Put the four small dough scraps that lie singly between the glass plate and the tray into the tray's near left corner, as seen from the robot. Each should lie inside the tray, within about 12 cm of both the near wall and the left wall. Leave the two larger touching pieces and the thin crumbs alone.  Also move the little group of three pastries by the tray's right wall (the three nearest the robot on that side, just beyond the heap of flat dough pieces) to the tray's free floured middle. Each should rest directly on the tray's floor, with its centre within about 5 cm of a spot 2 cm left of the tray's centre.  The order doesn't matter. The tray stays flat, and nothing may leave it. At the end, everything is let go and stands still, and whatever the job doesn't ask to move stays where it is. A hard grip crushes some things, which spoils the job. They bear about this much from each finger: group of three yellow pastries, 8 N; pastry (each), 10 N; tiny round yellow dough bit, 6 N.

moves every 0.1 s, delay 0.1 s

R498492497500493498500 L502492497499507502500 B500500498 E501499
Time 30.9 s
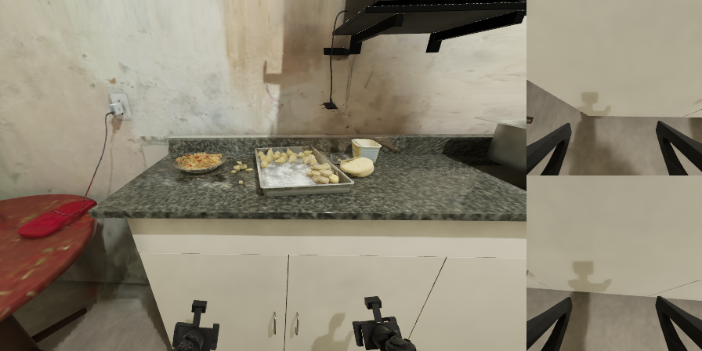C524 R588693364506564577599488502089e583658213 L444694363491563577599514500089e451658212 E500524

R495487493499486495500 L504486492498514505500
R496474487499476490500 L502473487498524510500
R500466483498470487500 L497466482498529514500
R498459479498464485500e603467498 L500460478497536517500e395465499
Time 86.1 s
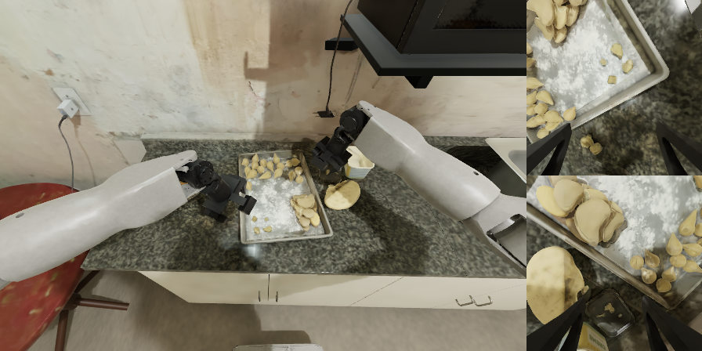C550 R547641372480598502428483567060e621602284 L476640334533593516456531416088e374585257 E500550

R473494548501488490500e451472543 L465491489501487492500
R470497553501486489500 L470491490501489492500
R472497548501488490500e440472538 L480495494500493496500
R473498538500489491500e446473532 L490500495
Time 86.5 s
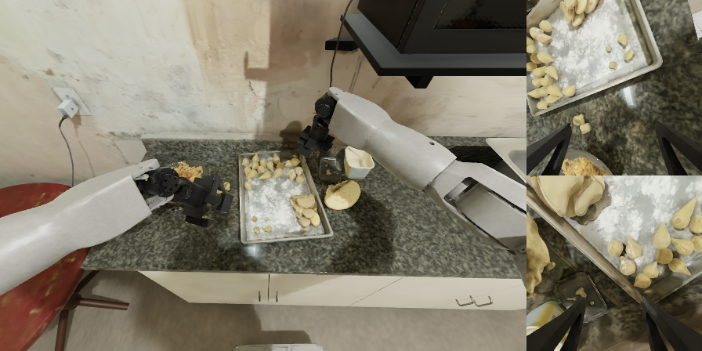C550 R539642390494600500416495553060e603593299 L464636331541588525476537410088e365579242 E500550

R481495523501494495500 L499500498
R490492510 L501499499
R501495503
R506499501
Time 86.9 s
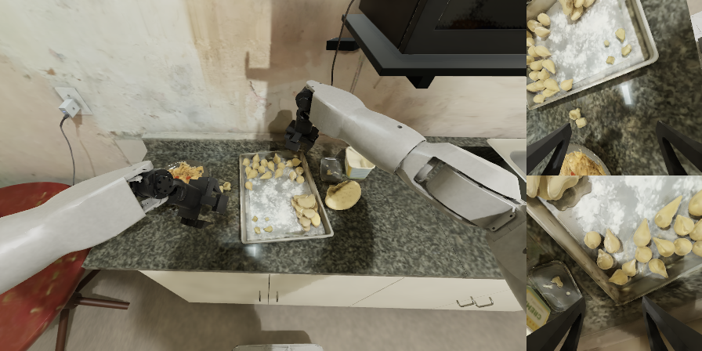C550 R533642398498600501412498547060e594589308 L464637333541588525476536410088e365579244 E500550

R505500501
R503499500
hold
hold
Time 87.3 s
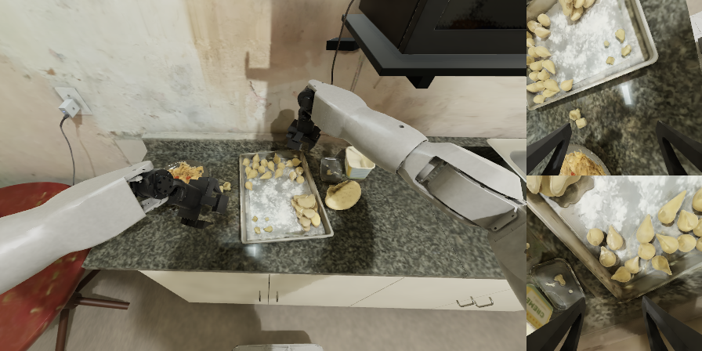C550 R535642399499600501412498548060e595589307 L465637333541588525476536410088e365579244 E500550

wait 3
R501508499501504499495
R502517498503508497495
R502531496506515495490
R502541492507519493490
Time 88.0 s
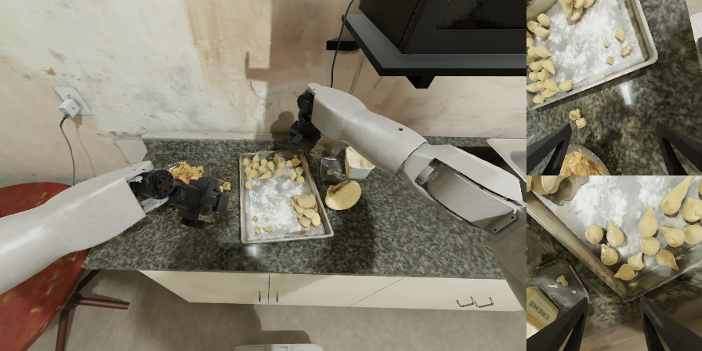C550 R536645399502600505418499557054e595590307 L465637333541588524476536410088e365579244 E500550

R500538492504513495490e501510495
R498530493502505498493e499505497
R497516499
R498507503
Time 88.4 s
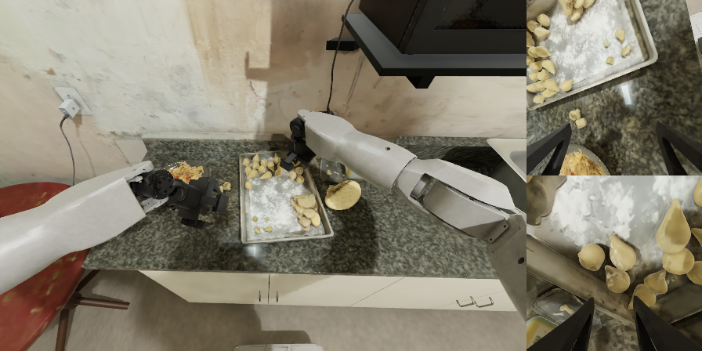C550 R537661395509599509427501568041e596595304 L465637333541588524476536410088e365579244 E500550

R499507502
R498507501
R496506500
R495504499
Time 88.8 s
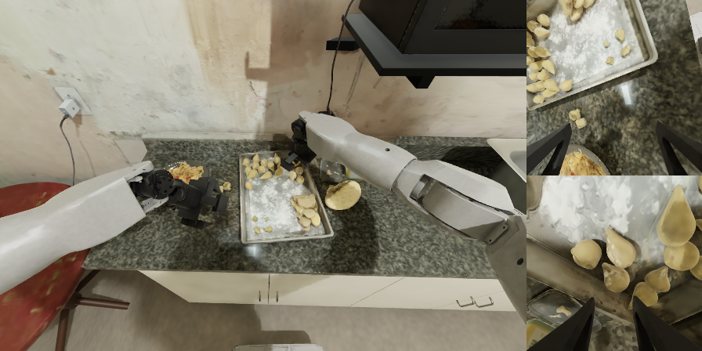C550 R538663397509599510428500569040e595596304 L465637333541588524476536410088e365579244 E500550

R495502499
R495500500
R495500500
R495500500
R496499500
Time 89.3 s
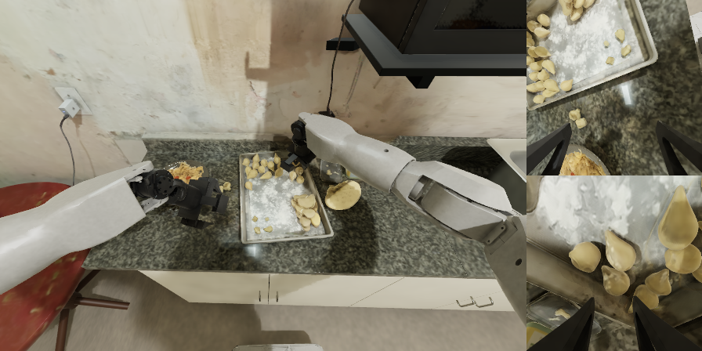C550 R538664397509599510428499569040e595596304 L465637333541588524476536410088e365579244 E500550

R497499500
R498499500
hold
hold
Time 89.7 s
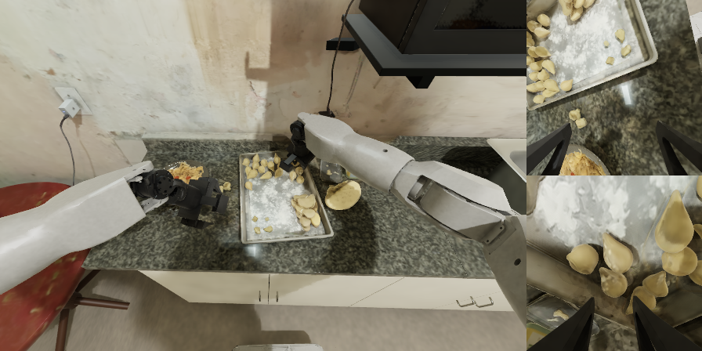C550 R537664397508599510428499569040e594597304 L465637333541588524476536410088e365579244 E500550

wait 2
R500507500
R500514500
R501518499
R500519498
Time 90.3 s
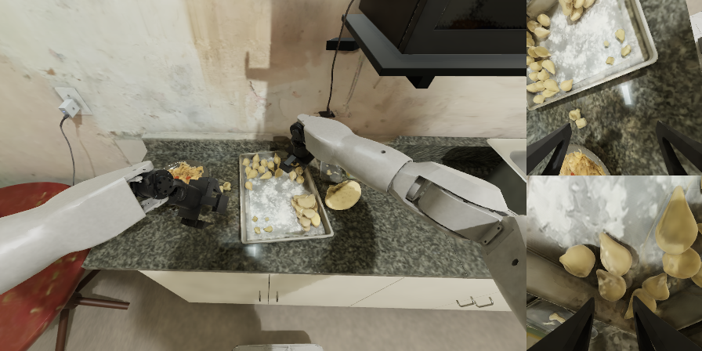C550 R537668397508599510427499569040e593597304 L465637333541588524476536410088e365579244 E500550

R499514499
R499509499
R500506499
R501505500
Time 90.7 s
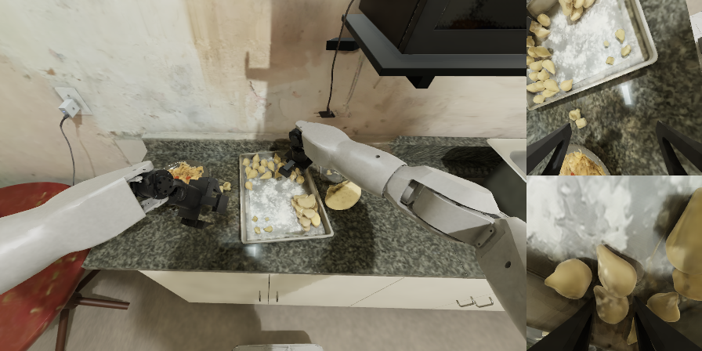C550 R536672397508599510427499569040e592599303 L465637333541588524476536410088e365579244 E500550

R501503500499500500495
R501502499499501500495
R501501499500501500493
hold
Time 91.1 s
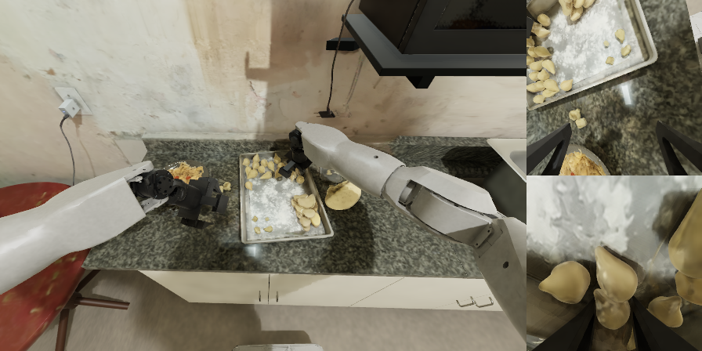C550 R536673397508599510427499569035e591599303 L465637333541588524476536410088e365579244 E500550

hold
hold
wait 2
R501494499
R500489499
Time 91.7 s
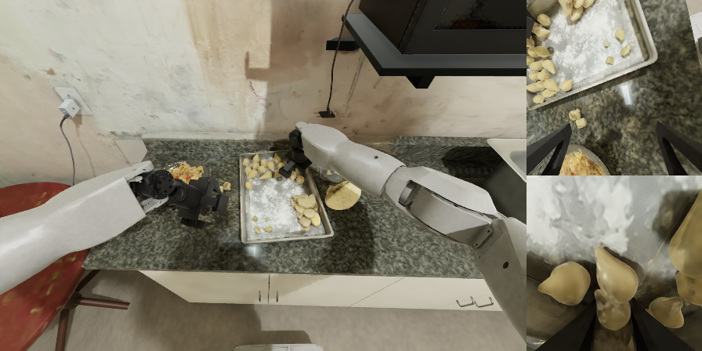C550 R536673397508599510428499569033e591599303 L465637333541588524476536410088e365579244 E500550

R501479500
R502470502
R502470504
R502474506
